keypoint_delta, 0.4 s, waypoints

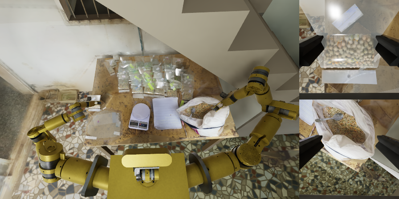R 448 936 495, -1 96 30, 76 -18 63, 91. L -480 1213 661, 1 84 54, 100 0 -1, 77. Camera 1268, -1 87 49, 100 1 0

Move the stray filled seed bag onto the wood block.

R500500500500500500500500500 L496518498515502496486501498
